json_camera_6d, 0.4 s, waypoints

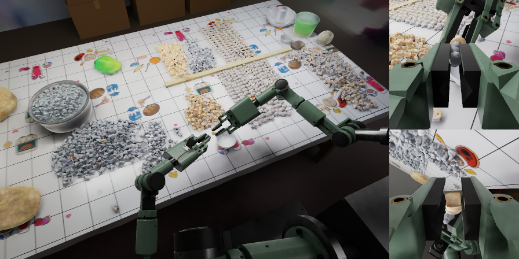R 96 7 1053, -80 58 13, 59 81 3, 13. L 45 36 1007, 65 -42 64, 74 54 -40, 7. Camera 973, 0 -58 -82
{"right": {"position": [0.096, 0.007, 1.053], "rotation": [0.093, -0.100, 0.991, 0.587, 0.809, 0.026], "gripper": 0.013}, "left": {"position": [0.045, 0.036, 1.007], "rotation": [0.177, -0.729, -0.661, 0.743, 0.540, -0.396], "gripper": 0.007}}

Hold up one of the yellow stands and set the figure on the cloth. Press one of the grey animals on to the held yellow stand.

{"right": {"position": [0.095, 0.004, 1.051], "rotation": [0.092, -0.110, 0.990, 0.589, 0.807, 0.035], "gripper": 0.000}, "left": {"position": [0.067, 0.025, 1.027], "rotation": [0.196, -0.743, -0.639, 0.737, 0.542, -0.404], "gripper": 0.000}}
